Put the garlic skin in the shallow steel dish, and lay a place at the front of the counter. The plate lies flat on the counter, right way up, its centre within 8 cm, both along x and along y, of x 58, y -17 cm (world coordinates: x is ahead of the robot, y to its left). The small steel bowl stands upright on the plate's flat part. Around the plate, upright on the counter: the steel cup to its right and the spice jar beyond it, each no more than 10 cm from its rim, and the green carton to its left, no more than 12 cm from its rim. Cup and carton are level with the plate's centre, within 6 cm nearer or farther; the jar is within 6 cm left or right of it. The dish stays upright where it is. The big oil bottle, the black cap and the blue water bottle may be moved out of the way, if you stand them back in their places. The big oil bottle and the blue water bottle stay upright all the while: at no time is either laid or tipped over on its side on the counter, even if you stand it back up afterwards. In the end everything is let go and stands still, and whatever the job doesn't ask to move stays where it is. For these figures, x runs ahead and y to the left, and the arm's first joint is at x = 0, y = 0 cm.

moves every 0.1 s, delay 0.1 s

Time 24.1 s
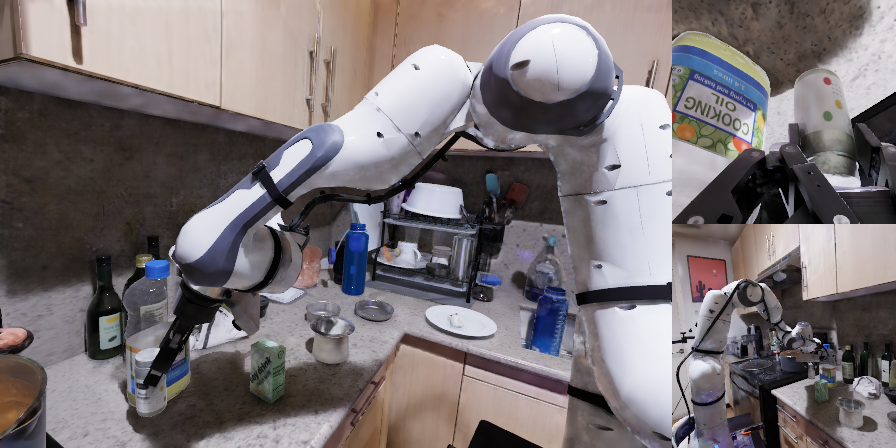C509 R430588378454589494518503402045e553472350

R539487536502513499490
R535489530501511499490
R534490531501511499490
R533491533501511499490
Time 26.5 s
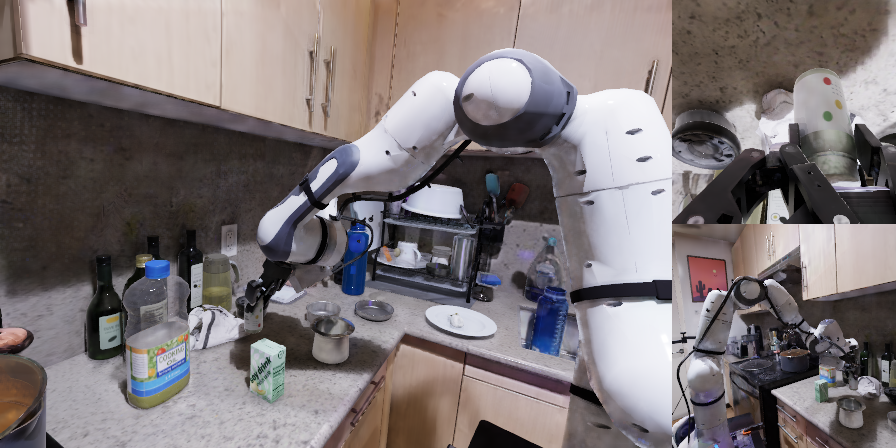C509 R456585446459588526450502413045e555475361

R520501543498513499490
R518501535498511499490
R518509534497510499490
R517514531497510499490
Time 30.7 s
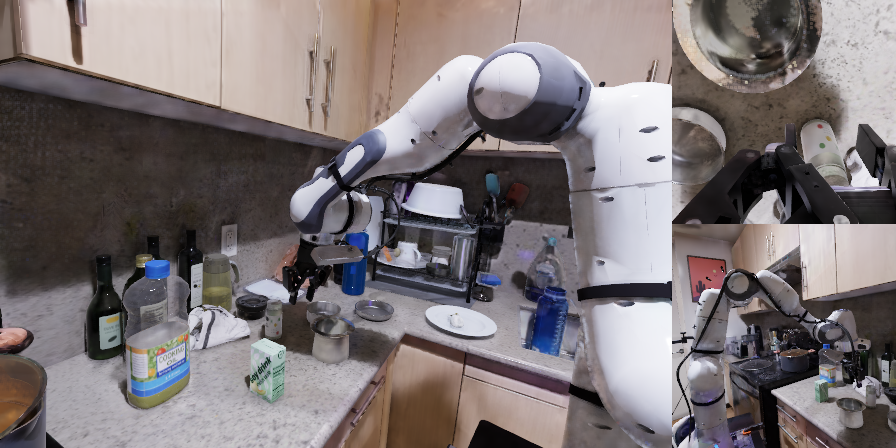C509 R484583450486598511423496437050e563471359

R525497482494511491500
R522496485495510492500
R517495489497508494500
R515495492498507495500
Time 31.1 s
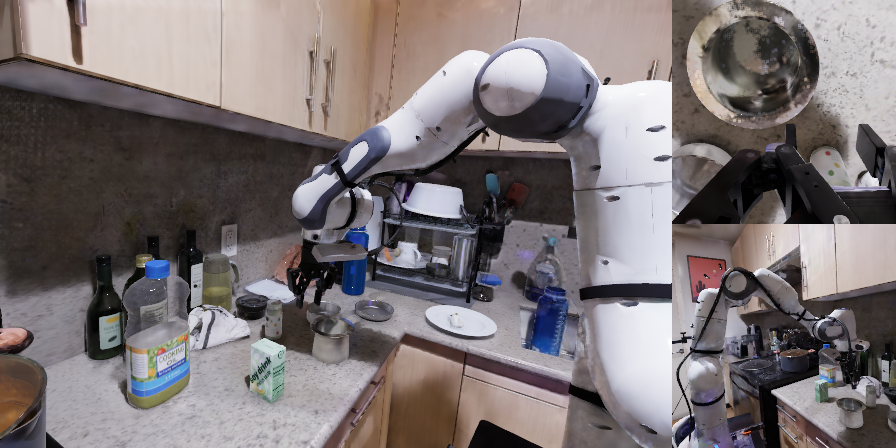C509 R489584445493600504418497443050e564470359

R515495492498506495500
R516495492498506494500
R516495492498507494500
R516495492498507494500
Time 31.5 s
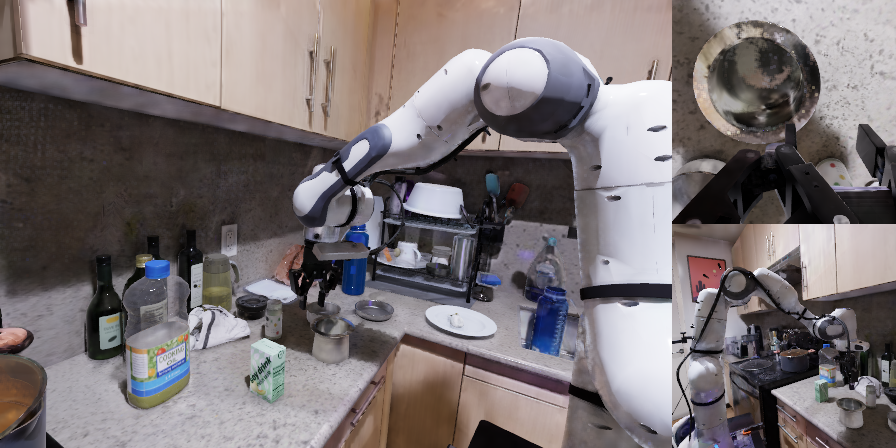C509 R491584444496600501416497445050e564470359

R513495494499506495500
R511495496500505496500
R509495497501504496500
R508495498502504497500
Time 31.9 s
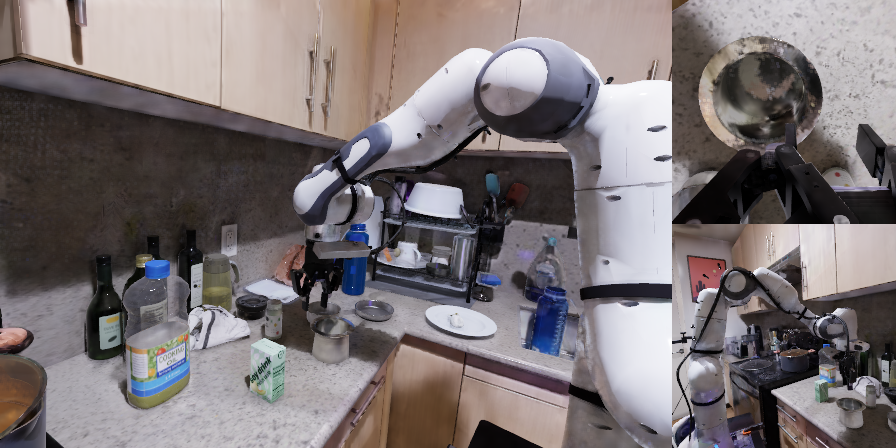C509 R492584443498600498415497447050e564470358

R508495498502503497500
R508495498502503497500
R507496497501503498500
R505497497
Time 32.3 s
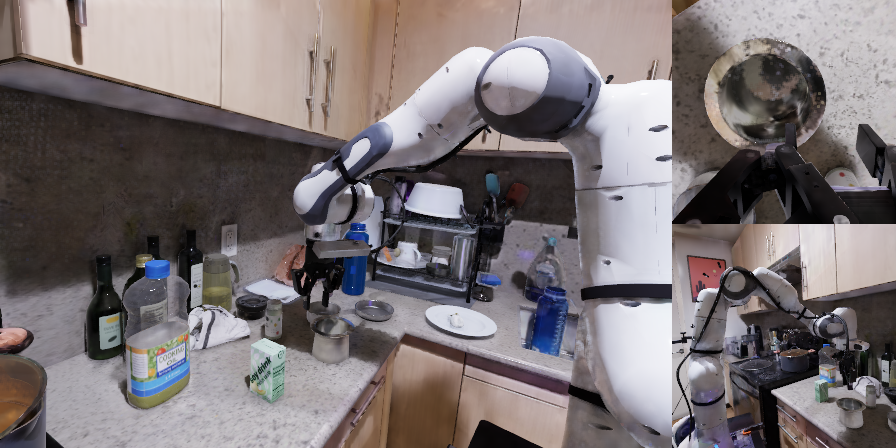C509 R493583443500600500414499448050e564470358

R504499497
R503501497
R502502497
R501502498
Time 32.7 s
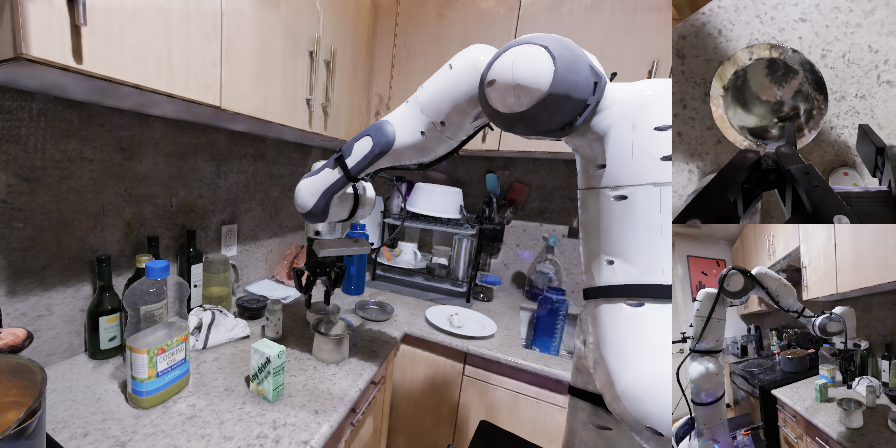C509 R494582442500600500413500450050e565469357

hold
hold
hold
hold
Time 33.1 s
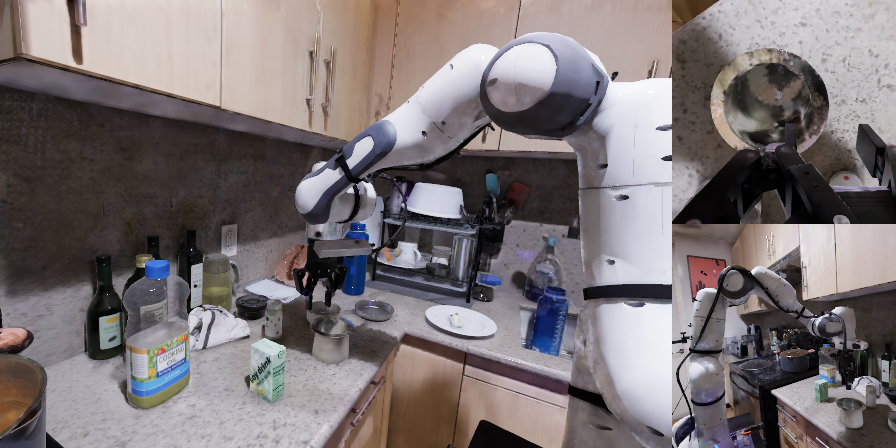C509 R495583442501600499413500450050e565469357

hold
hold
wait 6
R500515498
R499530496
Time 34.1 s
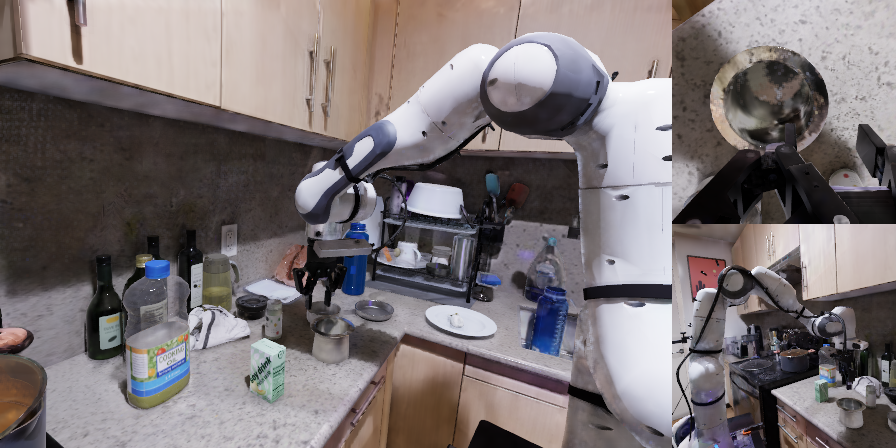C509 R494583442500600500413500450050e565469357

R499530496
R497539496
R496543498
R495535499
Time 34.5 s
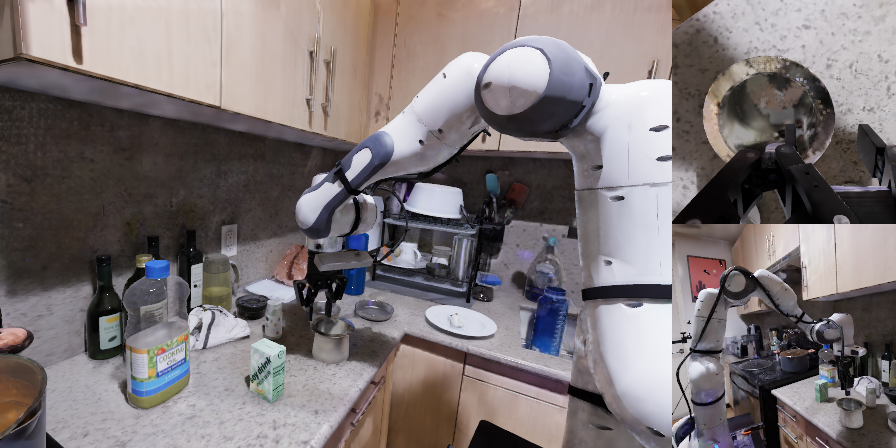C509 R495590441501600501414501450050e563470358

R495538501
R495539502
R496530503
R497521503499499500460
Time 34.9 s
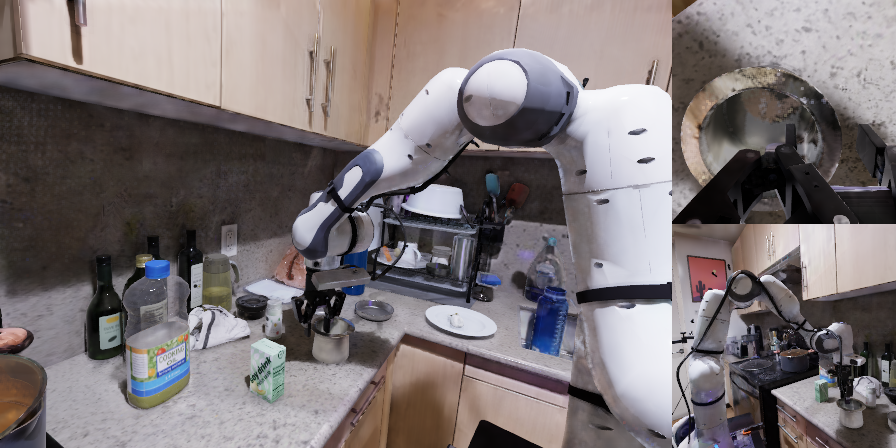C509 R495602440501600501413501450050e559473360

R497511503499499501460
R496505503499499501460
R496503503499499501465
R496503503499499501475
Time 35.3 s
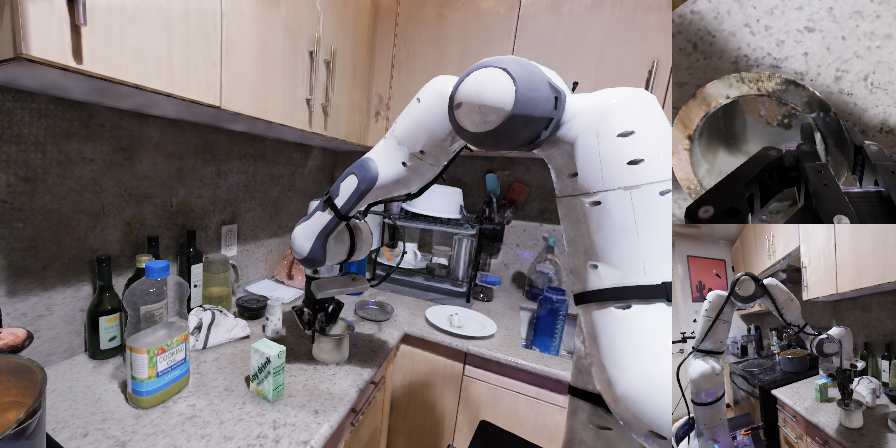C509 R495604440502600501413502450021e557474361

R497503503499500501485
R498504503499500501493
R499506499498501500495
R499507498498500500495
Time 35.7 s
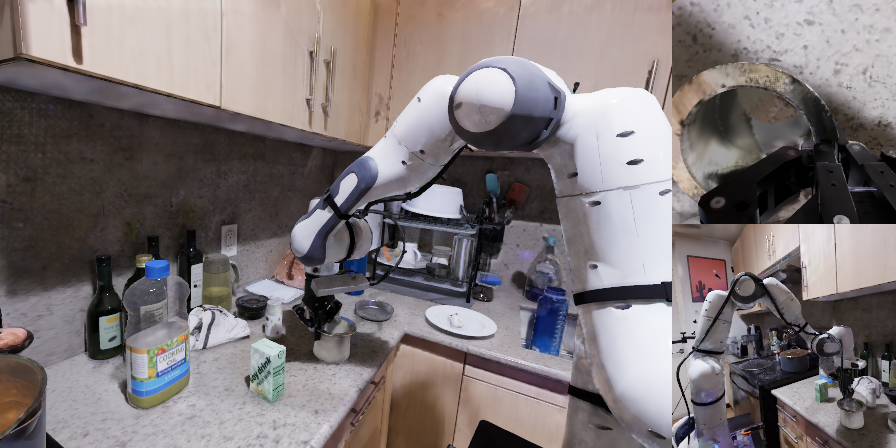C509 R494603441500600502414501450006e557474361

R499507498498500500495
R499507498
R499507498
R499507498
R499507498
R499494498
R499482498
R499470498
R501460497
R502466497
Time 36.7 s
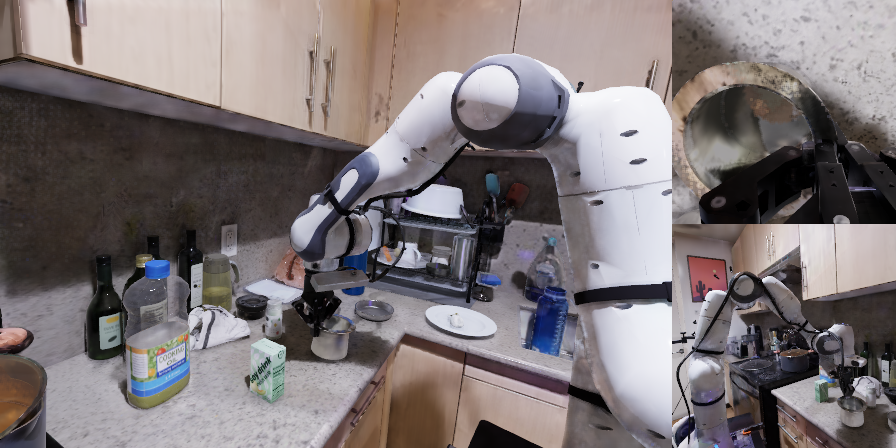C509 R493600441499600501414500450005e558473361

R504474498
R506485498
R507491499500500497496
R507494500500500497496
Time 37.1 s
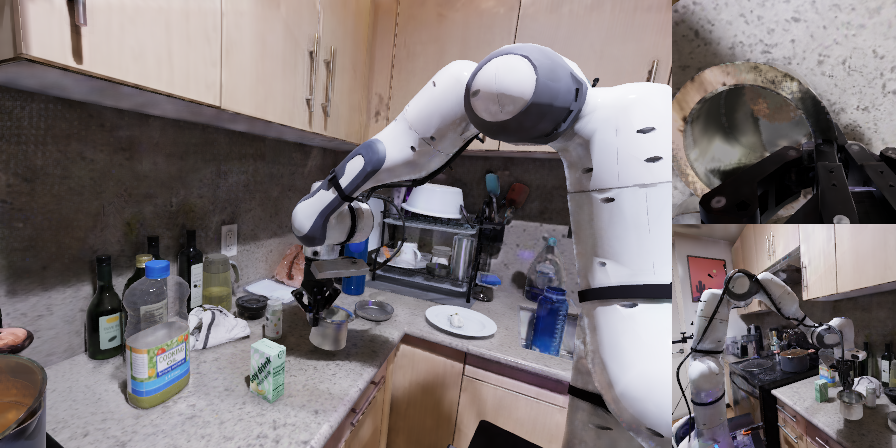C509 R492593441498600500414498449005e561471359

R507494500500500497496
R505494500
R504494500
R502495501
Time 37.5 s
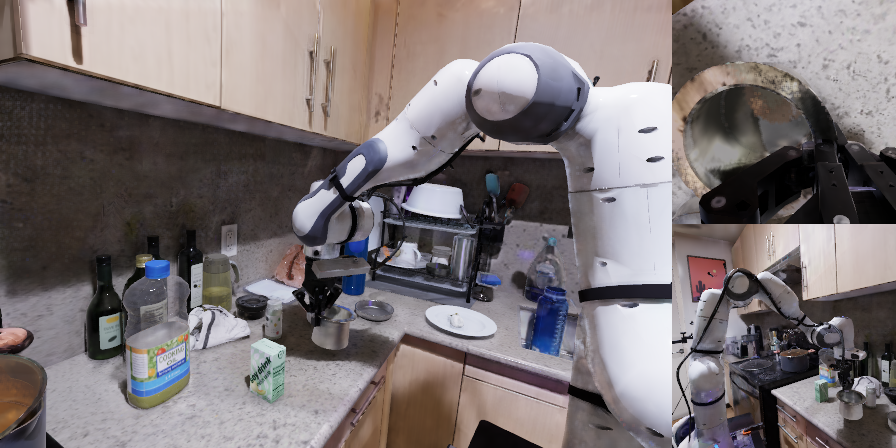C509 R494593440500600500414500449005e562471359

R500498501
R499500500
hold
hold
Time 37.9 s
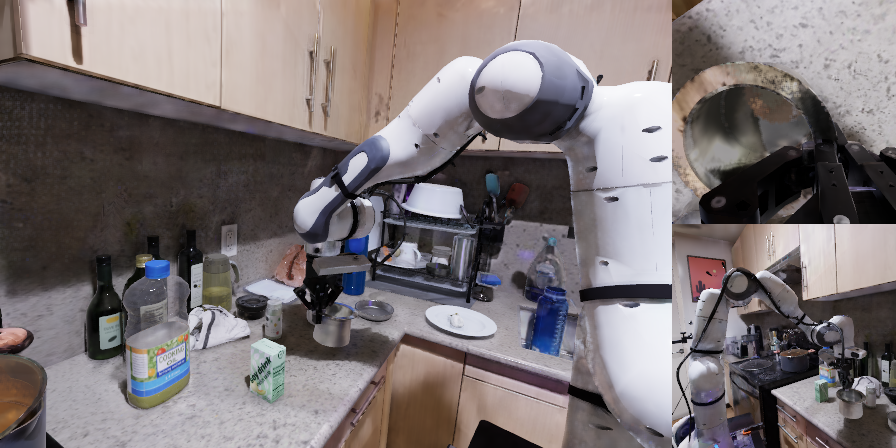C509 R494592441500600500414500449005e562471359

hold
R507502512500502499496
R515502524501505498496
R522503536501506497496
R526504544501507496496
R526506547501507495496
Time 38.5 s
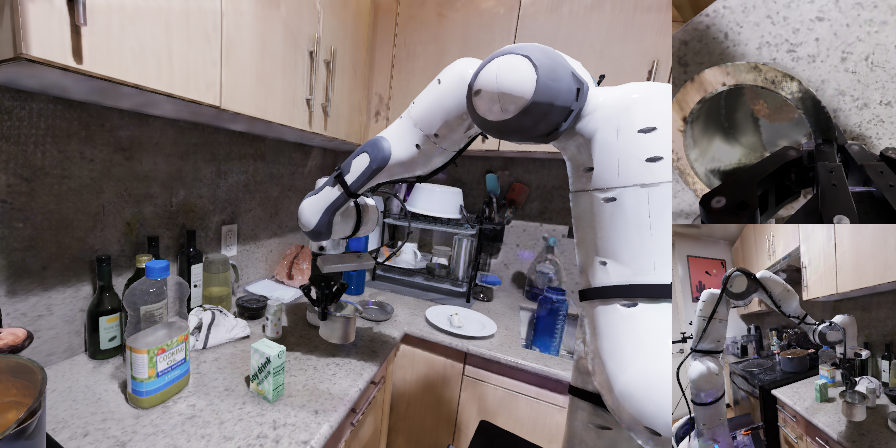C509 R499591446502600501412502453005e562471360

R524507548502507495496
R523507548502507495496
R522507548502507496496
R514507535501505497496
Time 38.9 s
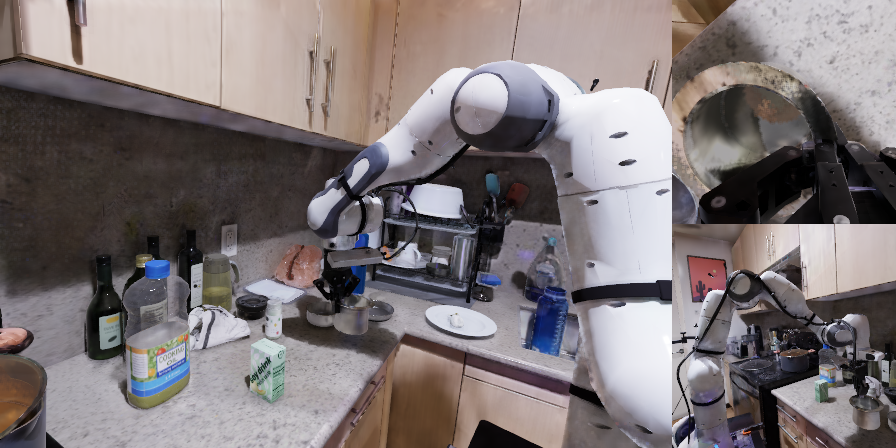C509 R508591460506600503408507461005e560474365

R515509535501505497496
R514512534501505497496
R515512534501505497496
R510519527500504497496
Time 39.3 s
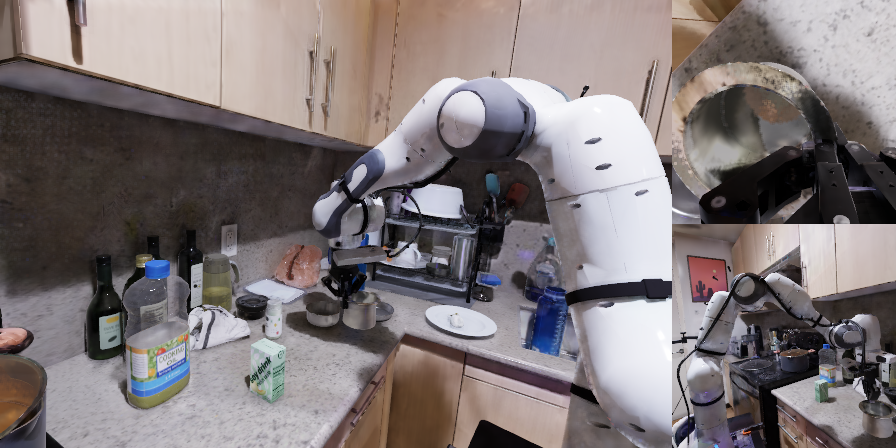C509 R513592468509600503406509466005e558477369

R505523519
R500525512
R497524508
R495518507
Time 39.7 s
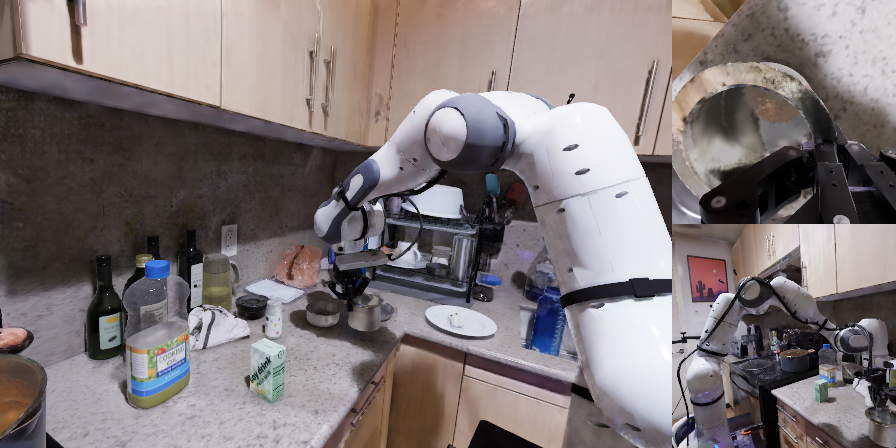C509 R517598472512599503406513468005e556480372

R494515507
R494514507501501503496
R494515507501501503496
R494517506501501503496
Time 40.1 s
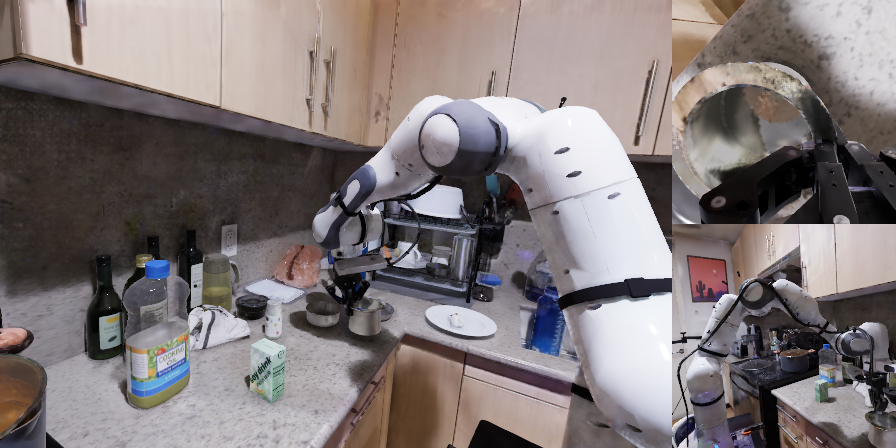C509 R517600473513599502406513468005e554482373

R493517506501500503496
R493514505501500503540
R493511505501500504540
R493509505501500504540
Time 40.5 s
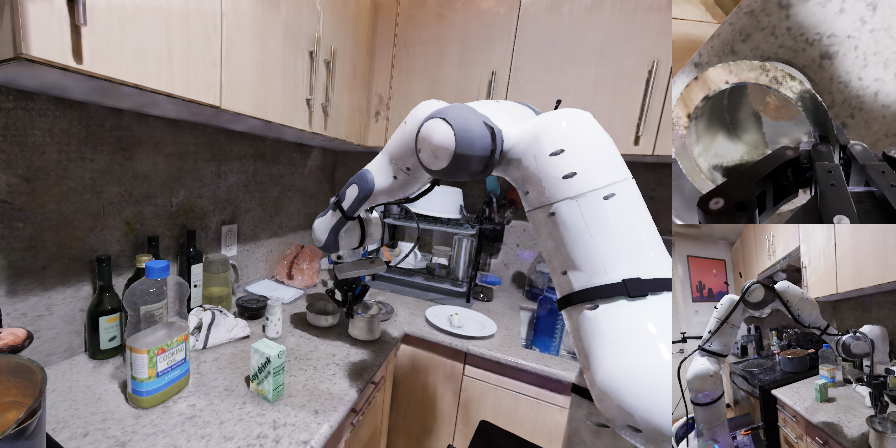C509 R517602473514599503406514468013e553482374

R493508504501500504536
R493508503500500503527
R495508502500500503518
R497506502500499502508
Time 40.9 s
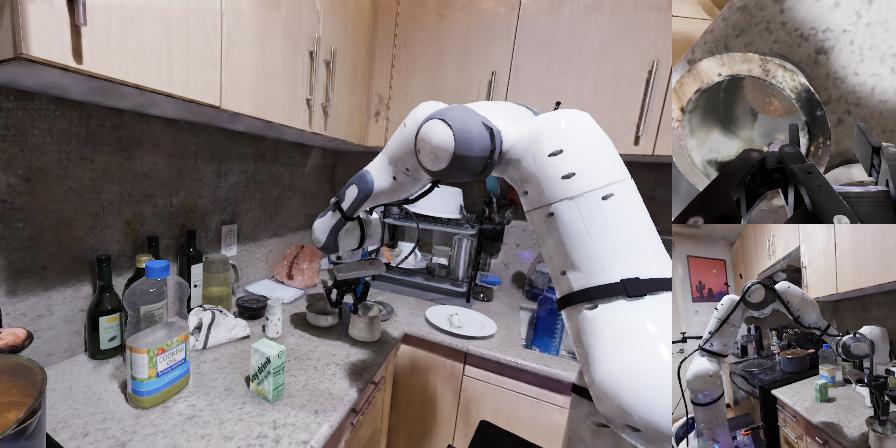C509 R516603473512599503406512469054e553483375

R499503502
hold
hold
hold
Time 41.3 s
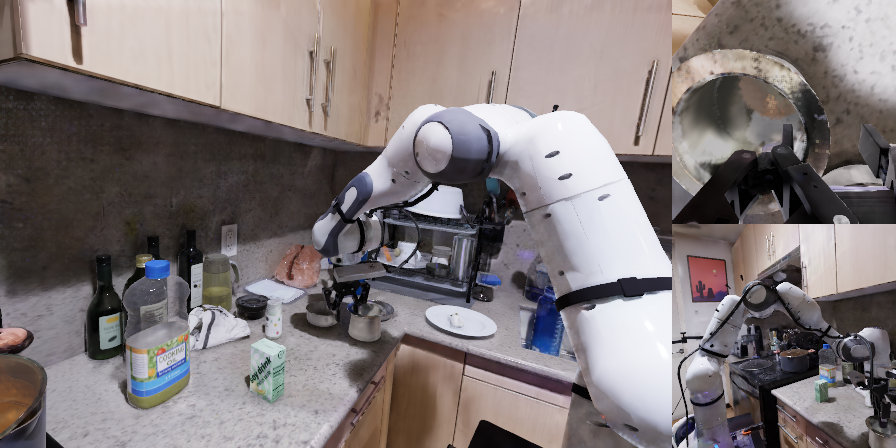C509 R515604474510599503406511469054e553483375

hold
hold
R499483499
R500468499
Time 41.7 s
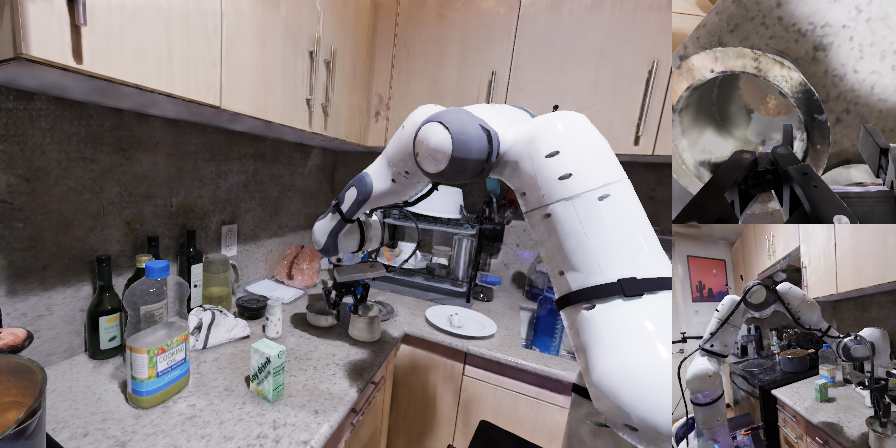C509 R515604474510599504406511468054e554483375

R507449500499501500500
R516434499499503499500
R533445502498504499500
R546463504498506499500
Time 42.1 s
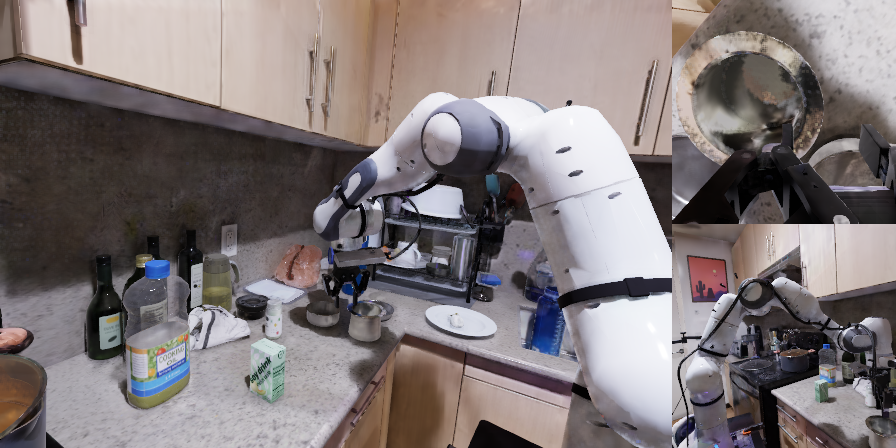C509 R516590477508600504405509470054e557480373

R554483505498507499500
R544496501498505498500
R543501499498505499500
R543501497498506500500
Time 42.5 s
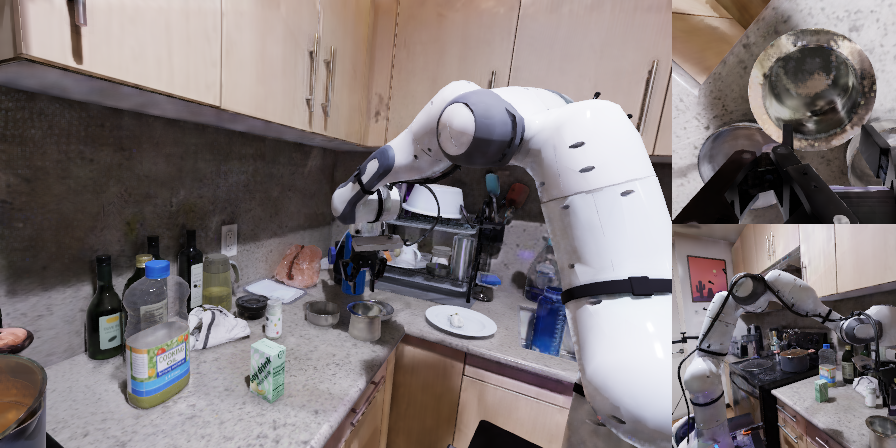C509 R529586481508600503403508476054e562477373

R547500499498507500500
R539499497498505501500
R539498498499505502518
R540498498499506502518
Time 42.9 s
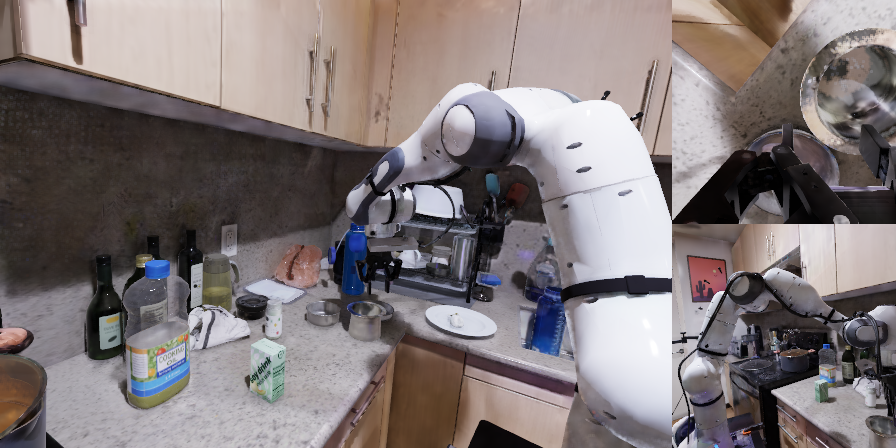C509 R539586484508600502402508480056e564477374

R545499500499507502514
R536499498499505502505
R538499499499506502500
R539499500500506502500
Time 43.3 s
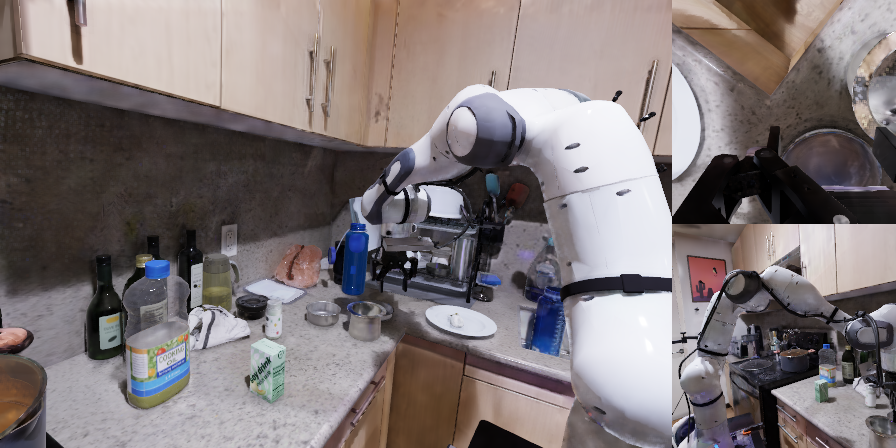C509 R551586486507600501401507486072e567477376

R544499501500507502500
R535499499500505502500
R537500500500506502500
R538500502500506502500
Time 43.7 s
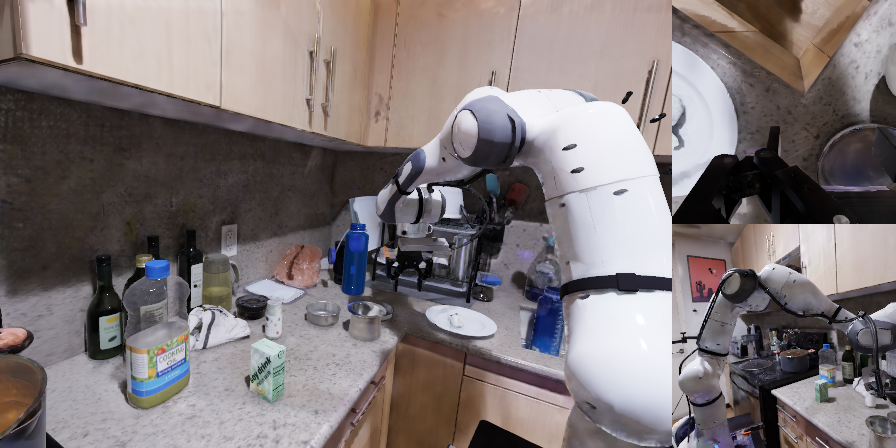C509 R562586489505600500400505492072e570477377

R543501503500507502500
R535501502500505501500
R537502504500506501500
R538502506500506501500
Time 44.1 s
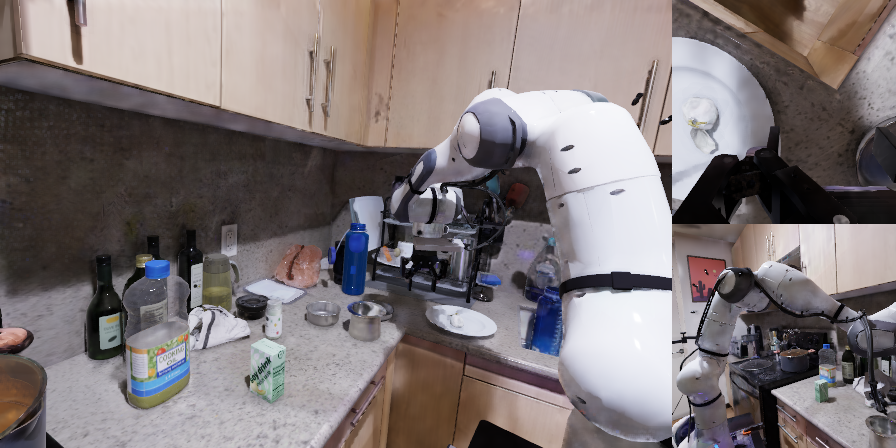C509 R575586491503600500400503499072e574477379

R543503509500507501500
R536503508499505500500
R537503510499506500500
R536503511499506500500
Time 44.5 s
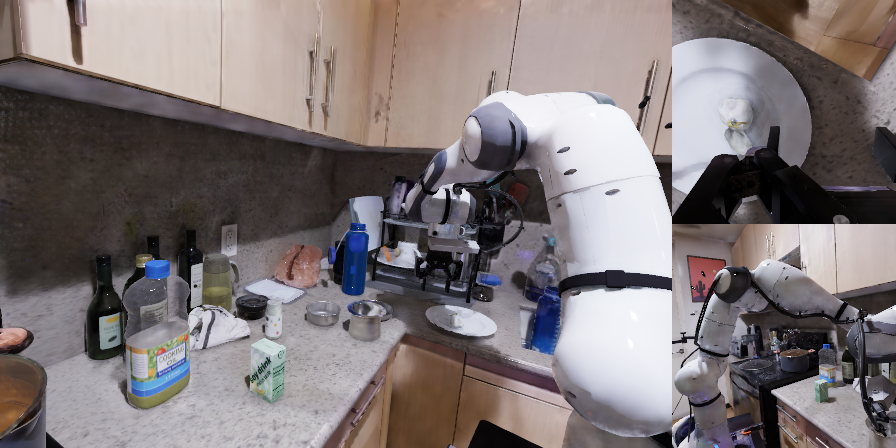C509 R585586493501600501400501504072e576477380

R536502510499506500500
R534502509498505499500
R524501506498504499500
R519501504498503499500
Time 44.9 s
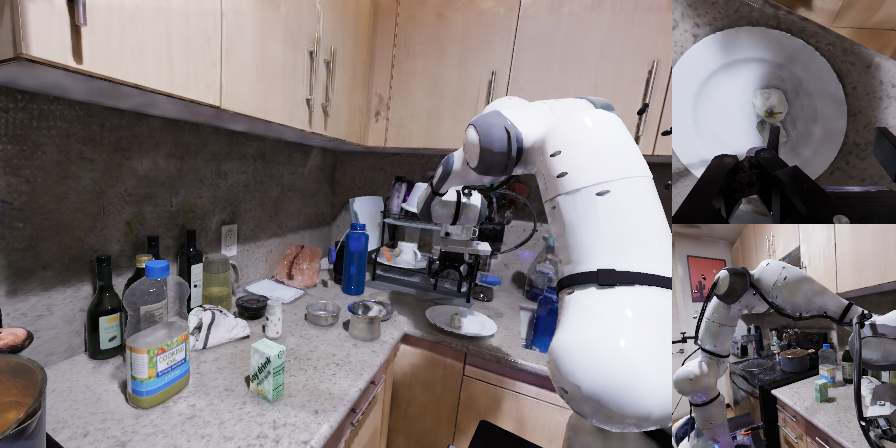C509 R595587496500600502400500509072e578479383

R515501504498503500500
R515501503498503500500
R515501502498502500500
R514501501497502499500
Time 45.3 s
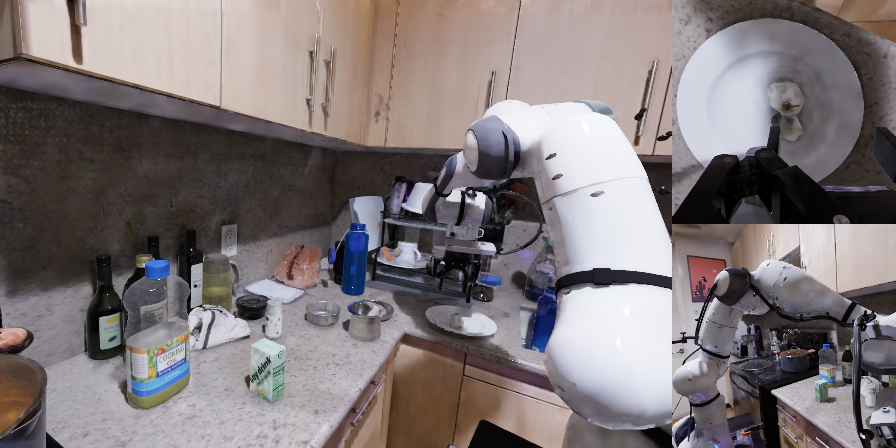C509 R600587498500600502401500512072e579480385

R513500501497502499500
R512500501497502499500
R511500501
R509501500
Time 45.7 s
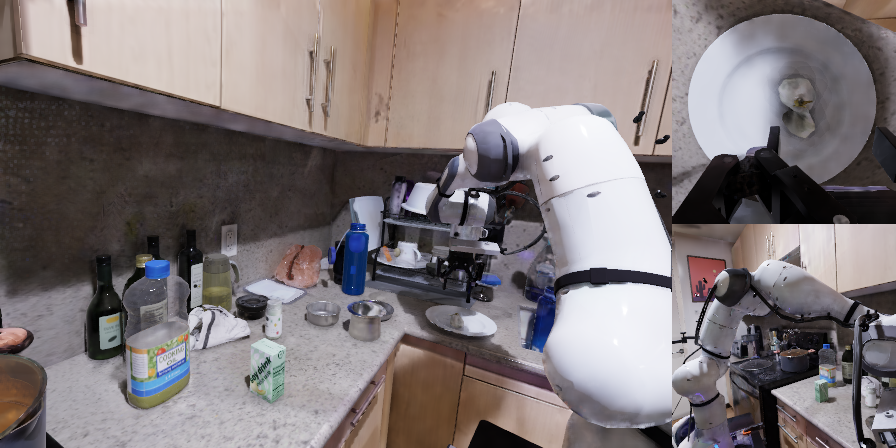C509 R603587499500600501401500514072e580481386

R507501500
R504500499
R503500498
R503500498
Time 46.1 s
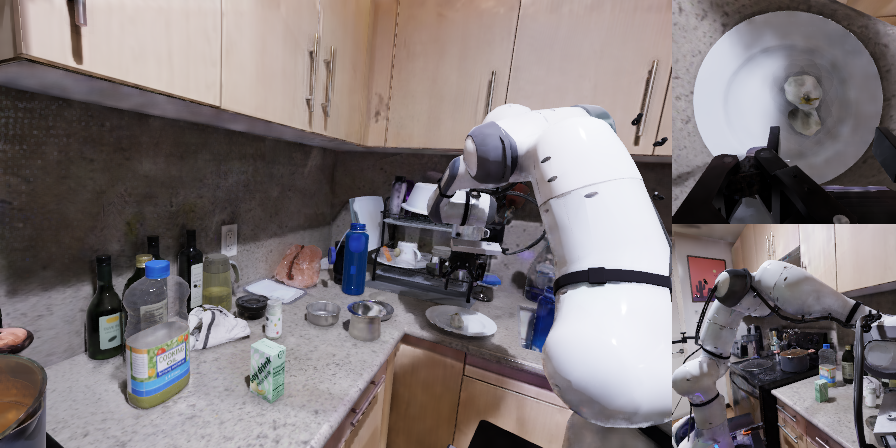C509 R604587499500600501401500514072e580482387

R503500498
R502500498
hold
hold
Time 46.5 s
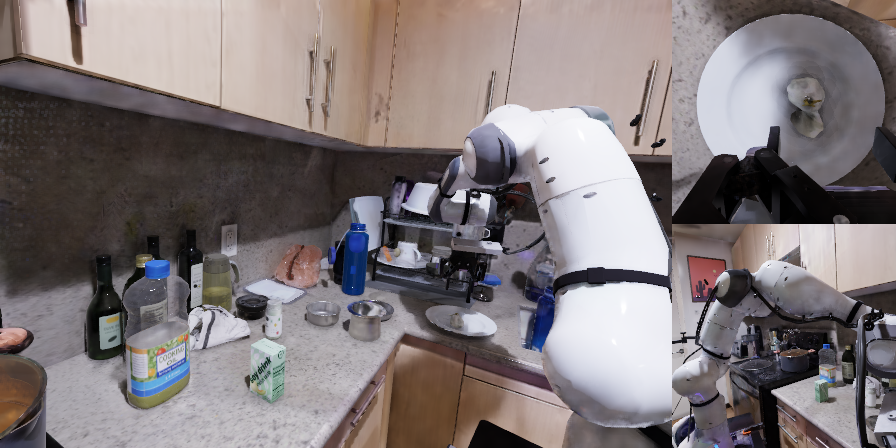C509 R605587499500600500401501514072e580482387

hold
hold
hold
hold
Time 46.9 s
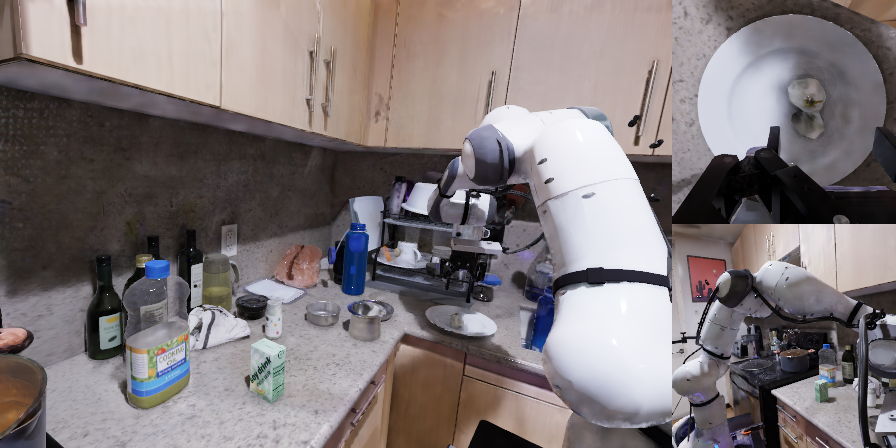C509 R605587499501600499401501514072e580482388

hold
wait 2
R502513500500497501500
R503525500500494501500
R505539500501491500500
